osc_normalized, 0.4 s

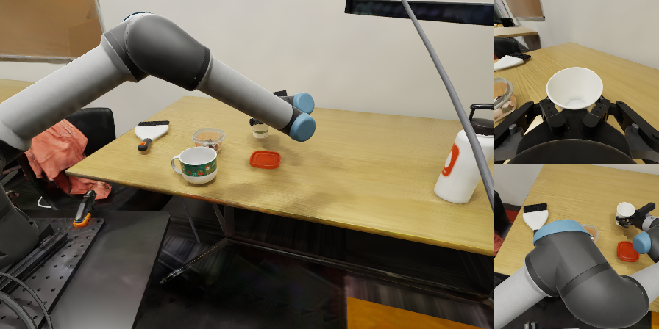R 700 -526 87, 73 47 -50, 54 -84 0, 77. Camera -357 -517 518, 85 4 -52, 4 -100 0

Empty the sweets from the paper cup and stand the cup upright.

[-0.002, 0.001, 0.002, 0.003, 0.002, 0.000, -0.81]
